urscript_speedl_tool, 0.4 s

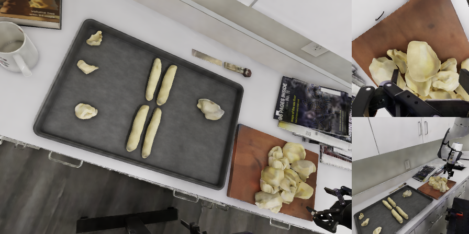R 690 605 -106, 5 97 25, -73 20 -65, 86. Camera 724, 31 93 21, 95 -32 0

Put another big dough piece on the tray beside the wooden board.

speedl(in_tool([0.005, 0.002, 0.107, 0.09, 0.04, 0.15]), a=5)
rq_move(8)
